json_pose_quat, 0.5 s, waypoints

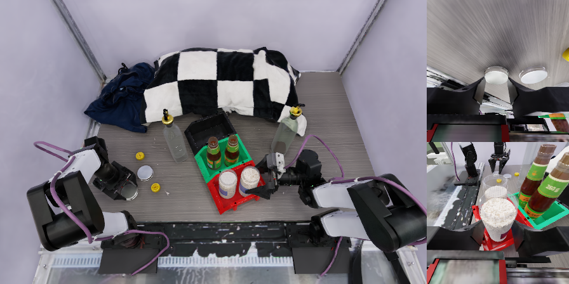R 162 -85 93, 2 99 -11, 100 -3 -2, 60. L 161 347 21, 0 0 -100, 85 -53 0, 56. Camera -114 15 854, 49 2 -87, -1 -100 -3
{"right": {"position": [0.162, -0.085, 0.093], "rotation": [0.472, -0.539, -0.513, -0.473], "gripper": 0.060}, "left": {"position": [0.161, 0.347, 0.021], "rotation": [0.002, 0.876, 0.482, -0.002], "gripper": 0.056}}

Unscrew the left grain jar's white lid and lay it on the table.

{"right": {"position": [0.161, -0.085, 0.093], "rotation": [0.475, -0.542, -0.513, -0.466], "gripper": 0.074}, "left": {"position": [0.160, 0.346, 0.024], "rotation": [0.001, 0.876, 0.482, -0.003], "gripper": 0.082}}
